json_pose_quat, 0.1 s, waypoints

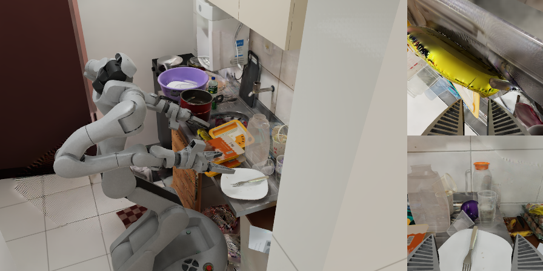R 359 -254 184, 93 1 -36, 1 -100 -1, 119. L 466 253 49, 83 -33 -45, -5 76 -65, 36. Camera -221 -1446 1234, 30 77 -56, 93 -37 0
{"right": {"position": [0.359, -0.254, 0.184], "rotation": [0.008, -0.825, 0.001, -0.565], "gripper": 0.119}, "left": {"position": [0.466, 0.253, 0.049], "rotation": [0.434, -0.181, 0.832, -0.294], "gripper": 0.036}}

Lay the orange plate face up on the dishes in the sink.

{"left": {"position": [0.481, 0.253, 0.046], "rotation": [0.442, -0.187, 0.826, -0.296]}}
